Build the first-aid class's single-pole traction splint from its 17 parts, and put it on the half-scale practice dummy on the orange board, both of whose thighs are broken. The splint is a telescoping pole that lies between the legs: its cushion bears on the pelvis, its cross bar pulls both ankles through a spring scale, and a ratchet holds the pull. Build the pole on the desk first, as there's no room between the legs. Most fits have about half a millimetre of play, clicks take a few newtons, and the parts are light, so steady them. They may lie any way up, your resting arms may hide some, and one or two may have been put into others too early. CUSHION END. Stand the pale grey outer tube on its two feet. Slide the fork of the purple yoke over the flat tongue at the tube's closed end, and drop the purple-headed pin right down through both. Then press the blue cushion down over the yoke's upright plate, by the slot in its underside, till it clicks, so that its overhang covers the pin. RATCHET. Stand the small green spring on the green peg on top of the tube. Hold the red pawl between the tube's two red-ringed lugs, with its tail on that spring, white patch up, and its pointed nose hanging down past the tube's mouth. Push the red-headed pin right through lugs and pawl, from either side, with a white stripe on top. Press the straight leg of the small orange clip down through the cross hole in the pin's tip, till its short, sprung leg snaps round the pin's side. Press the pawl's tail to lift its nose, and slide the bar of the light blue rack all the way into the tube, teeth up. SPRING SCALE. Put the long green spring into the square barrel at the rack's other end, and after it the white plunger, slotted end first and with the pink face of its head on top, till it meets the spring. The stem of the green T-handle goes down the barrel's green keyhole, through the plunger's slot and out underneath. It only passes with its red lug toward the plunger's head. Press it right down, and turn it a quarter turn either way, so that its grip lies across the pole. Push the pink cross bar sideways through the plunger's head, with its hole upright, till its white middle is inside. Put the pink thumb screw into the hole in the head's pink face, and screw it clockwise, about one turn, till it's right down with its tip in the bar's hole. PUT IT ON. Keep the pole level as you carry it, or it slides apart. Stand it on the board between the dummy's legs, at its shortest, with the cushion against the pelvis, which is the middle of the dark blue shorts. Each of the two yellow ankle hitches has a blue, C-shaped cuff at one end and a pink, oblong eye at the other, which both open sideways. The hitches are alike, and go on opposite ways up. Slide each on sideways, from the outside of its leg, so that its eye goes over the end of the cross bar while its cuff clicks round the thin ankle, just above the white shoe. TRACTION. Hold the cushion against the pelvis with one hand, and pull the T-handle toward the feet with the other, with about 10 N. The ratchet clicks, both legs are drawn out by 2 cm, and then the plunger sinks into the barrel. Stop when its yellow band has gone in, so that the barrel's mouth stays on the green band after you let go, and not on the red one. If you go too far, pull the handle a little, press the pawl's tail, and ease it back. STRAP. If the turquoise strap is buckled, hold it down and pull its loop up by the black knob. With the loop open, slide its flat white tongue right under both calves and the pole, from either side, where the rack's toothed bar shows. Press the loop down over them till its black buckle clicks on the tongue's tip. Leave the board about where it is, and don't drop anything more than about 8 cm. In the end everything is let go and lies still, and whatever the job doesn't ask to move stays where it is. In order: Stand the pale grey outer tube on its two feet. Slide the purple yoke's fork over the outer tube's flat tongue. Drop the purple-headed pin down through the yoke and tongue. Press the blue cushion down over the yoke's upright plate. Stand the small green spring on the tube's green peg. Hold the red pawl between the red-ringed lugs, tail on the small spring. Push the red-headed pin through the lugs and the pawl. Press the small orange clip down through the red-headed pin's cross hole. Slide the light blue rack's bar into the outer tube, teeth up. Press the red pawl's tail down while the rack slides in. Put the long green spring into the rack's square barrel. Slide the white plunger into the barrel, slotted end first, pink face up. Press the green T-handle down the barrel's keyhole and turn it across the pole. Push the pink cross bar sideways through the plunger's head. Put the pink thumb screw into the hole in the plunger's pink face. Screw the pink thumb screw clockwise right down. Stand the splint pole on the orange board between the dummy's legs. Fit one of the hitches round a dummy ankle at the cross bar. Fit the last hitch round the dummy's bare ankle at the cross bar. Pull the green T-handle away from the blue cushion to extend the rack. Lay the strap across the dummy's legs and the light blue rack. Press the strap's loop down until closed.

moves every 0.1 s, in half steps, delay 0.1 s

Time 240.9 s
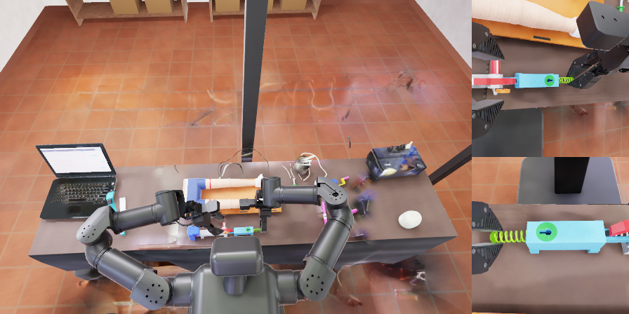C558 R533831343501593463494537593016e593726336 L483804340551586504506501400055e377730304

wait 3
R500500498
R498500500
R496502500
R494502500
R492500500
R492500500
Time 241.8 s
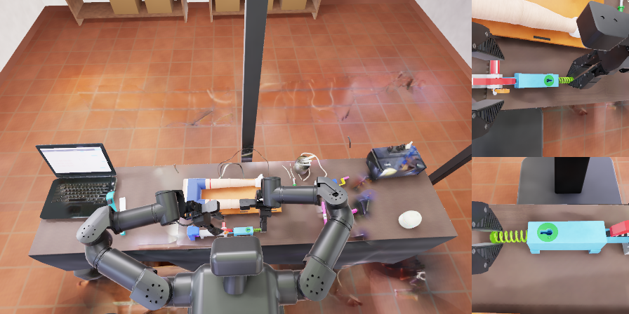C558 R533831342501593463494537593016e593726336 L483804340551586504506501400055e377730304

R494500500
R494502500
R492500500
R492500500
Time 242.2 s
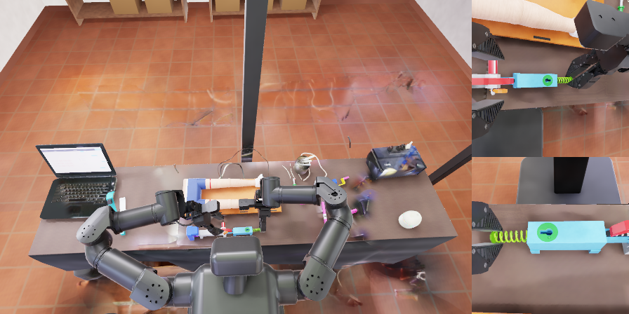C558 R532831342501593464494536593016e592726337 L483804340551586504506501400055e377730304

R492500500
R494500500
R492500500
R492500500
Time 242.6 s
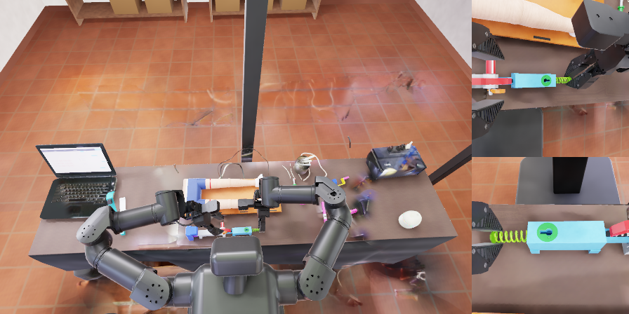C558 R531831342501593464494536593016e592727337 L483804340551586504506501400055e377730304

R492500498
R494500500
R494500500
R496500500
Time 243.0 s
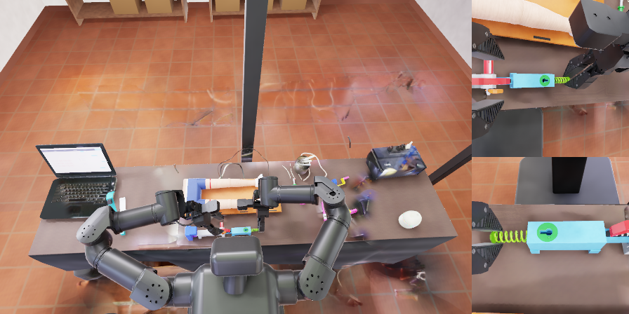C558 R530831342501593464494536593016e591727338 L483804340551586504506501400055e377730304

hold
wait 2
R494500500
R492500500
R492500500
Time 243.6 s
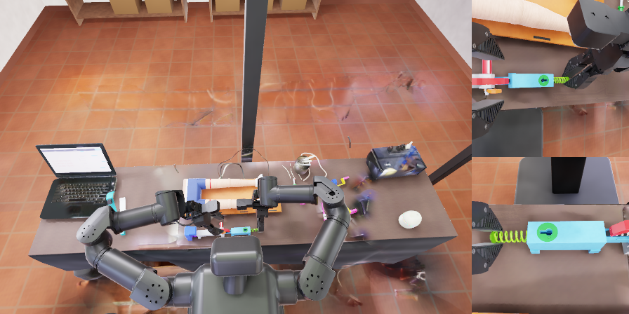C558 R529831342501593464494537593016e590727338 L483804340551586504506501400055e377730304

R492502500
R492500500
R494500498
R496500500
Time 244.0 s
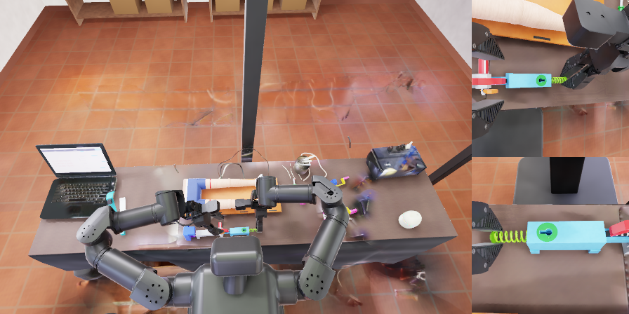C558 R528831342501593464494536593016e589727338 L483804340551586504506501400055e377730304

R496500500
R494500500
R494500500
R494500500
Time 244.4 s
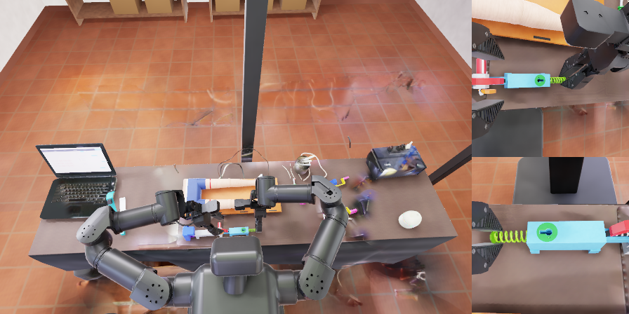C558 R527831342501593463494537593016e588728339 L483804340551586504506501400055e377730304

R494500500
R494500500
R496500500
R496500500
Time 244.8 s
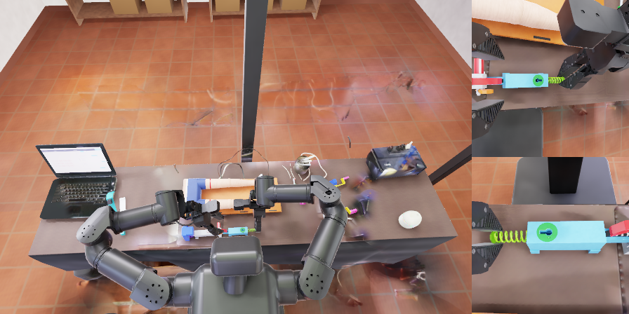C558 R526831342501593464494536593016e588728339 L483804340551586504506501400055e377730304

R494500500
R496500500
hold
hold
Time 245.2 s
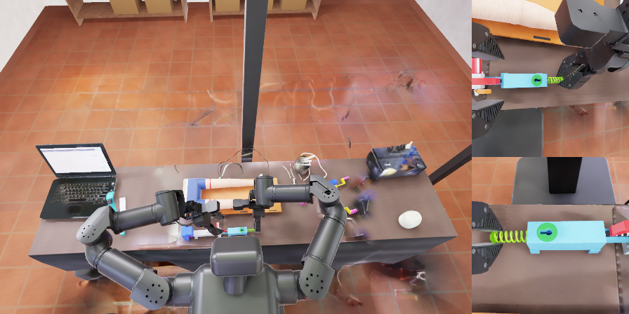C558 R525831342501593464494536593016e587728339 L483804340551586504506501400055e377730304

hold
R502500500
R504500500
R506502500
R504500500
R504500498
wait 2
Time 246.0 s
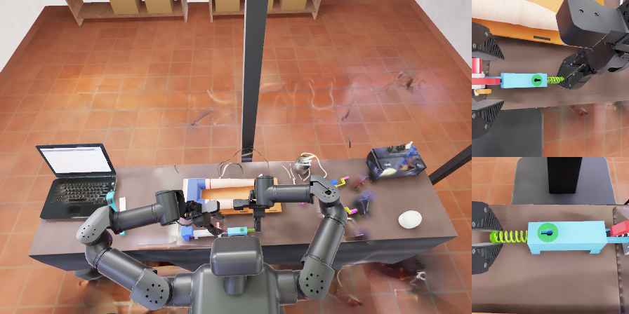C558 R525831342501593463494537593016e587728339 L483804340551586504506501400055e377730304

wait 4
R498500502
R496500502
R494500500
R494500500
R492500500
R492500500
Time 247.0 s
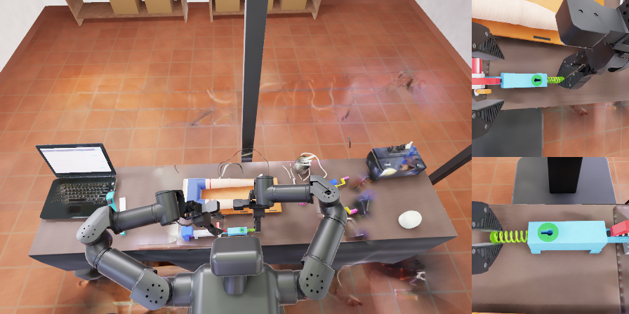C558 R525831342502593464494536593016e587728339 L483804340551586504506501400055e377730304

R490502499
R490500499
R490500497
R490500497
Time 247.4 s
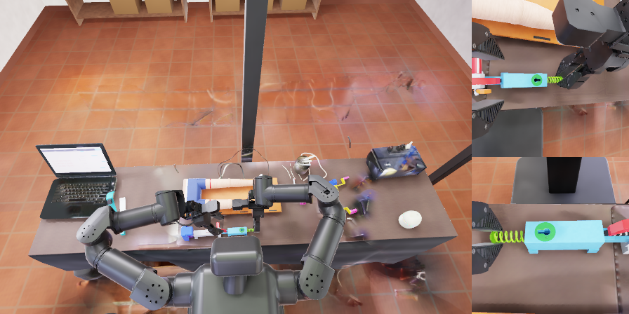C558 R524832342502593464494536593016e586728340 L483804340551586504506501400055e377730304

R490500499
R490500499
R492500500
R492500498
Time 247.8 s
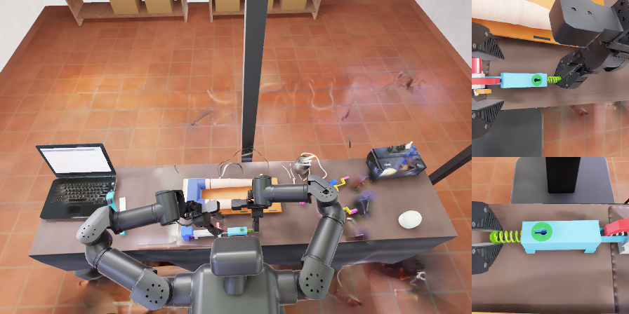C558 R523832342502593464494536593016e585728340 L483804340551586504506501400055e377730304

R492500498
R492500500
R492500500
R492500498
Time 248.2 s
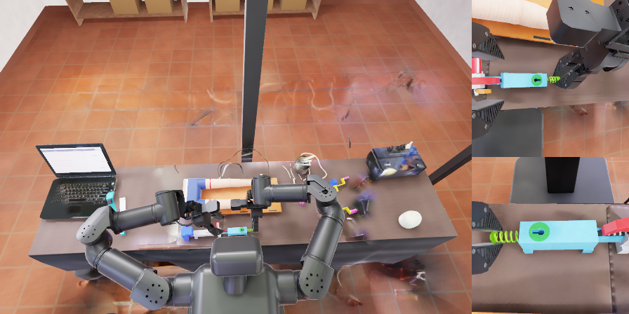C558 R522832342502593464494536593016e585729340 L483804340551586504506501400055e377730304

R490500497
R490500497
R490500499
R492500500
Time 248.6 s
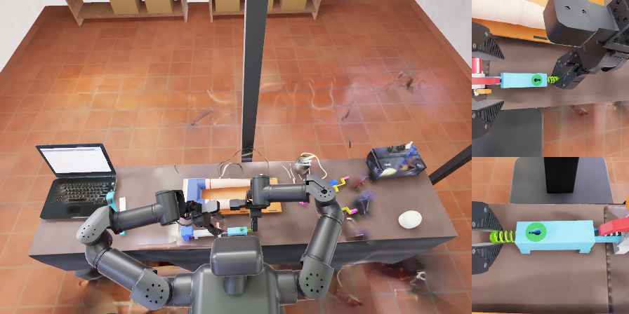C558 R521832342502593464494536593016e584729341 L483804340551586504506501400055e377730304

R492500498
R492500498
R490500497
R490500497
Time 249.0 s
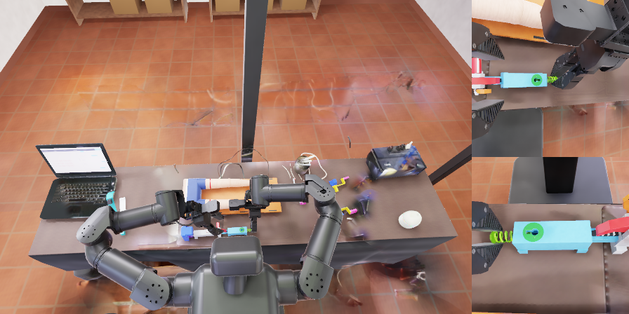C558 R520832342502593464494536593016e583729341 L483804340551586504506501400055e377730304

R492500498
R492500500
R490500499
R490500497
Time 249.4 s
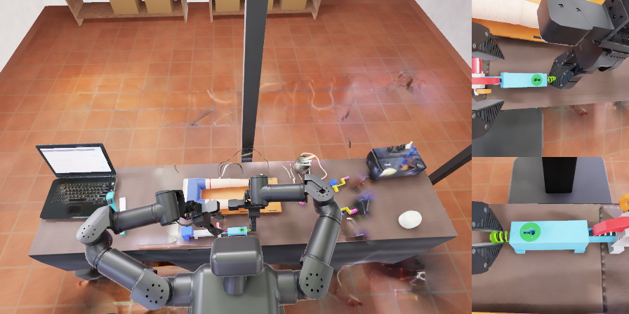C558 R519832342502593464494536593016e582729341 L483804340551586504506501400055e377730304

R492500498
R494500498e494490502
R494500498e494490502
hold
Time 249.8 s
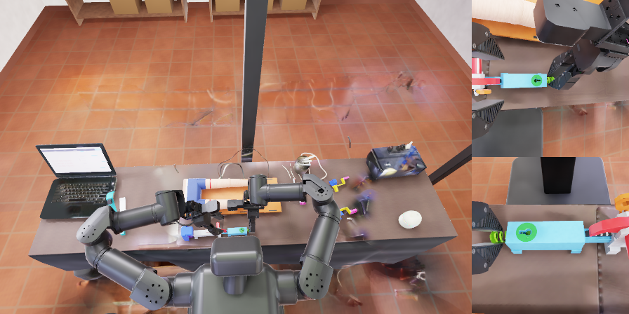C558 R518832341501593463494537593016e581729342 L483804340551586504506501400055e377730304

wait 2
R500500500
hold
R504500498
R506500498500500502490
R506500498
R504500498
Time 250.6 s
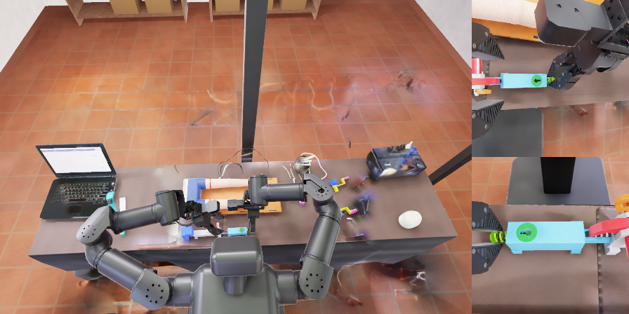C558 R519832341500593464494536593016e582728341 L483804340551586504506501400055e377730304

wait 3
R500500500
R498500500
R496498500
R494498500
R492500500
R492500500
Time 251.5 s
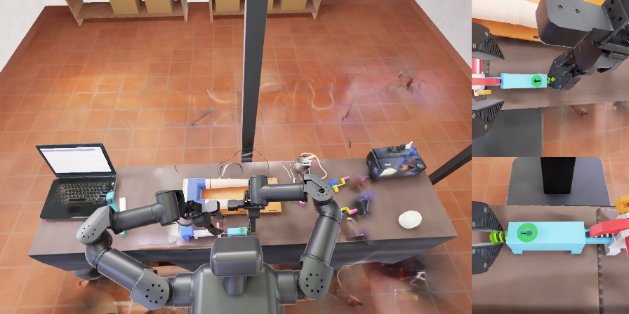C558 R518831341501593464494536593016e582728341 L483804340551586504506501400055e377730304

R492500500
R492500500
R494500500
hold
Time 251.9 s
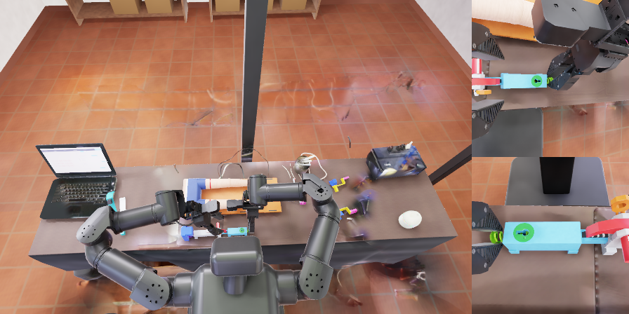C558 R517831341501593464494536593016e581728342 L483804340551586504506501400055e377730304

hold
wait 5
R500500500500502500514
R500500500500502500509
R500500500500500500507
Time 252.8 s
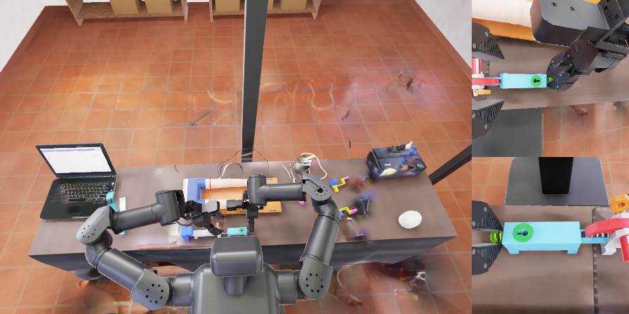C558 R517831341500593463494536593023e581728342 L483804340551586504506501400055e377730304

hold
hold
hold
hold
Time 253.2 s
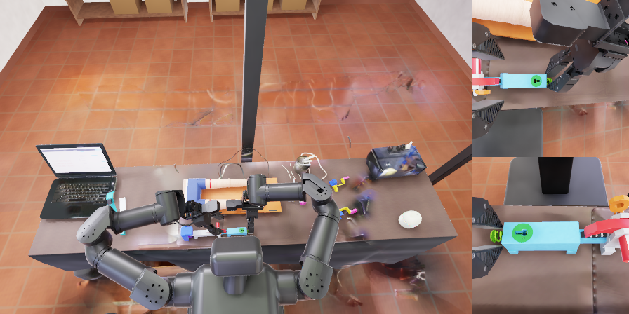C558 R517831341500593463494537593024e581728342 L483804340551586504506501400055e377730304

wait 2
R502486504
R502472508
R499450518
R499434522
R497420520502500500531
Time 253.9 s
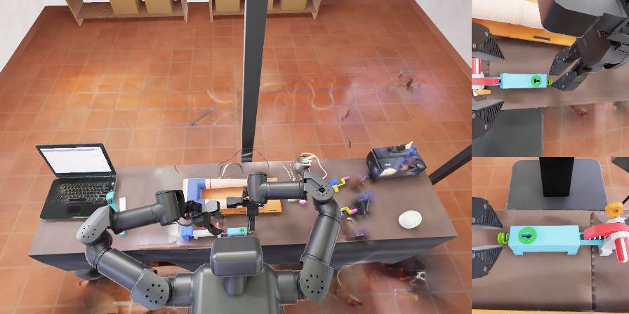C558 R517823343501593463494537593024e581723341 L483804340551586504506501400055e377730304

R497414514502500500531
R496444508502500502524
R498478506502500502509
hold
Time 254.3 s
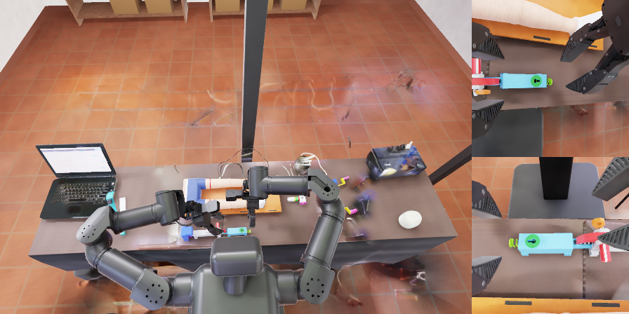C558 R517812345500593464494536593054e582716340 L483804340551586504506501400055e377730304

hold
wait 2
R510482539508506504500e519486491
R537436624527518512500e554454469
R566390690545526518500e583434446
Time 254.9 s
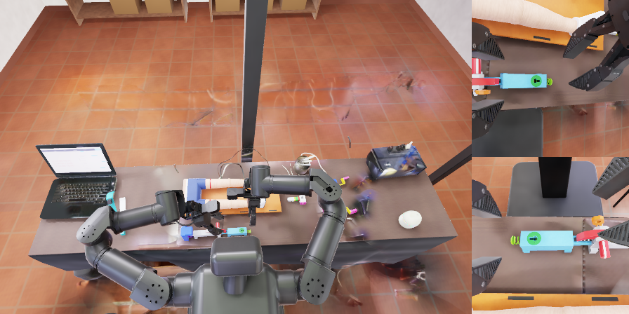C558 R520808355496595470497530595054e586713338 L483804340551586504506501400055e377730304

R563392662541522516500e573444448
R534444574520512507500e536474472
R509486515
hold
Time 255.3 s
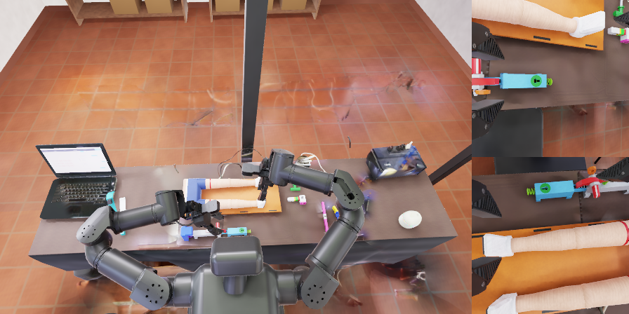C558 R527794375487598489505512599054e596706331 L483804340551586504506501400055e377730304

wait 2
R515508511502500500500e506502496
R556530539508502496500e523508489
R614560568517502489500e541516478
R664584573519500483500e556522467
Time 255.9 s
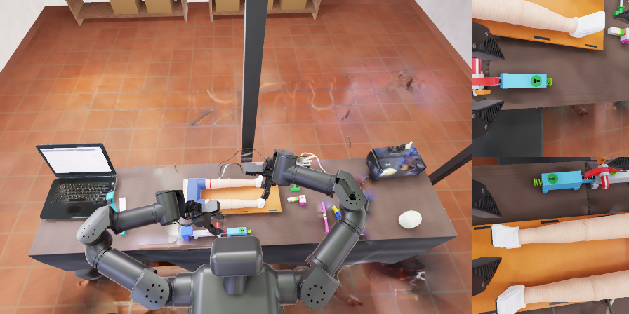C558 R538800383490599496505505600054e600708329 L483804340551586504506501400055e377730304

R695600553515494481500e562526457
R705606521509490478500e563528453
R691600486501490478500e557528453
R650584466497490484500e544524460
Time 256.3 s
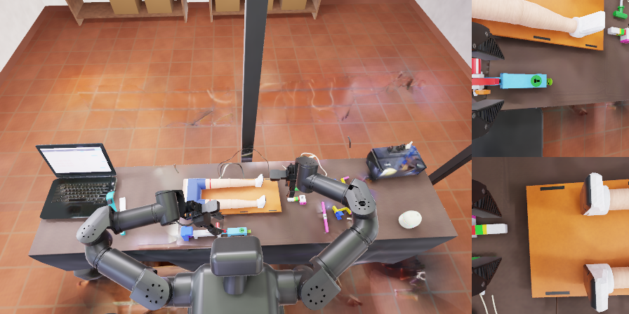C558 R577820389504600504497496600054e610712321 L483804340551586504506501400055e377730304

R592554469497492490500e527514473
R539522486e511506489
R508502500
R500498504
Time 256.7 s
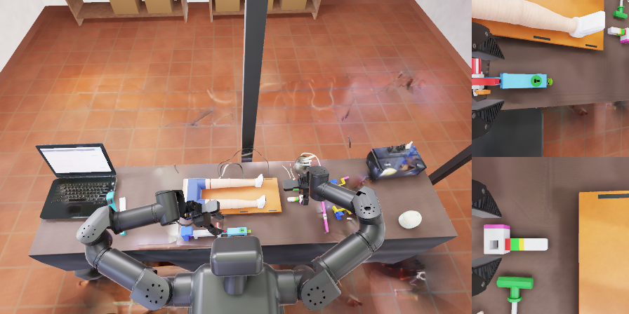C558 R588827385509600502494498600054e615715317 L483804340551586504506501400055e377730304

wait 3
R502508504
R504518504
R504528500
R502530500
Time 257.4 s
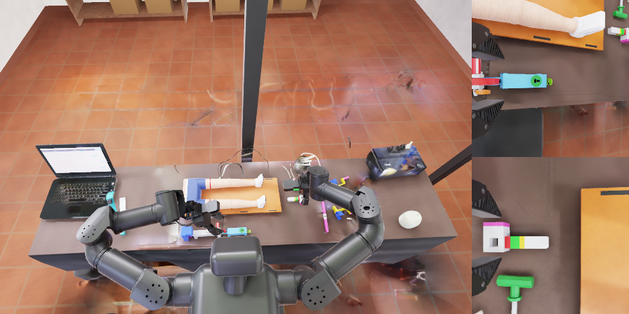C558 R589829386509600503494498600054e614716318 L483804340551586504506501400055e377730304

R500530498
R500530498
R500524498
R500518498
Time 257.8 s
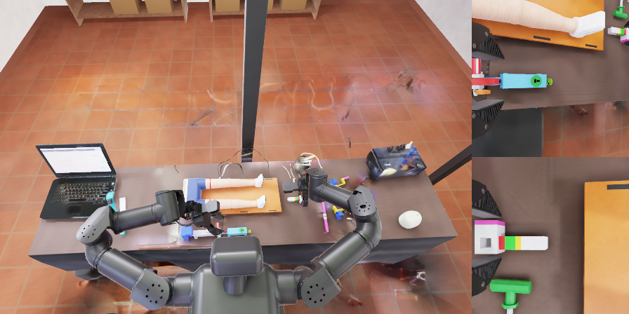C558 R589835386509600503494498600054e614718320 L483804340551586504506501400055e377730304

R498510500
R498506500
R498502502500500502487
R498502500500500502487
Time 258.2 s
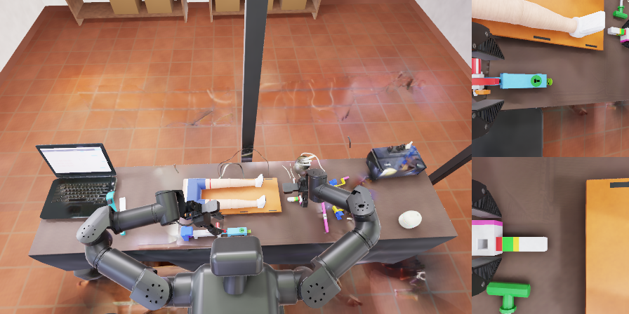C558 R589836386508600503493498600052e613719320 L483804340551586504506501400055e377730304

R498502500500500500490
hold
hold
hold
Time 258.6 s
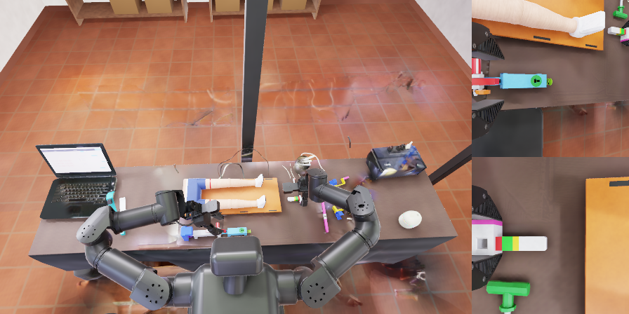C558 R589836386508600503494498600044e613719320 L483804340551586504506501400055e377730304

hold
R500500498500500500489
R500500498500500500489
R500500498500500500489
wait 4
R502496500
R502490500
R500464502
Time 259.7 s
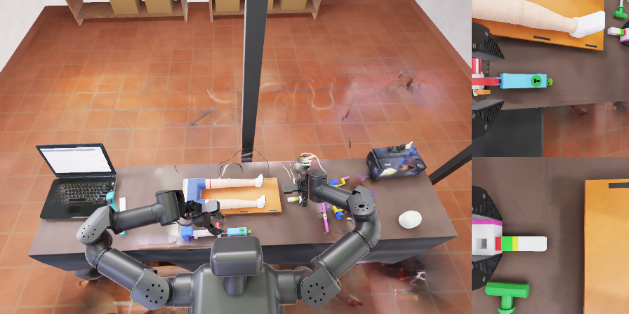C558 R589836385508600502494498600044e614718319 L483804340551586504506501400055e377730304

R500438504
R497418510
R500410508
R499404510
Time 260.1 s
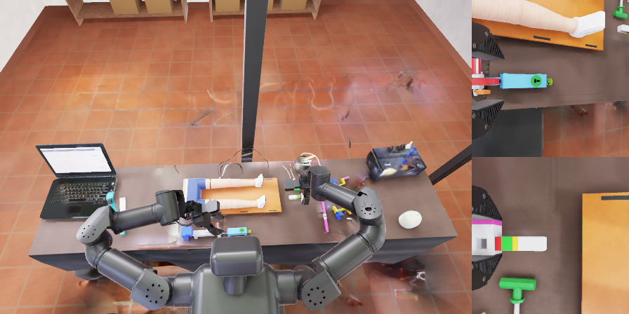C558 R589822385508600502494499600044e616714315 L483804340551586504506501400055e377730304

R499404510
R497404510
R498404508
R500440508
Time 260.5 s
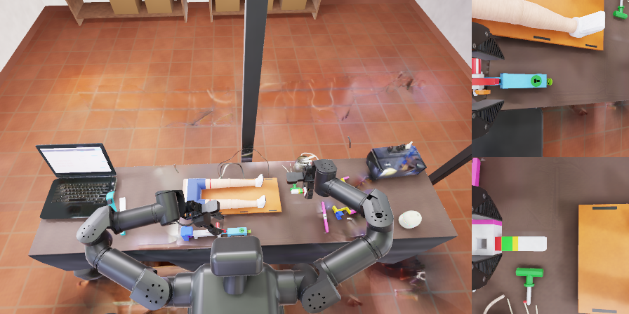C558 R589804385508600501494499600044e618709311 L483804340551586504506501400055e377730304

R500476508
hold
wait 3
L494498502500498500500e494502492
L471494510500492496500e480508465
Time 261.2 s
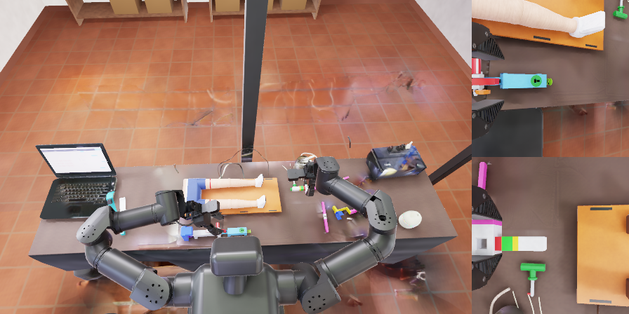C558 R589801386508600503494498600044e618707310 L483804341551586505507501400055e376730301

L443490517500484492500e460516428
L417488519501476490500e452520397
L397488512501474490500e455520375
L384492504500474492500e464518362
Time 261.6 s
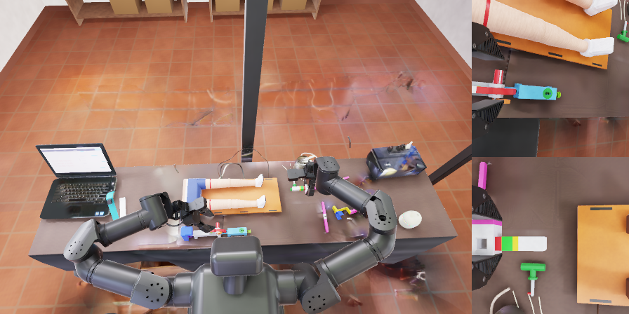C558 R589801386508600503494498600044e618707310 L466802345554583513522501402055e369733285

L382494494500474496500e477512363
L393498484500476498500e491504375
L415498481500482500500e499502400
L447500483500490500500e503500438
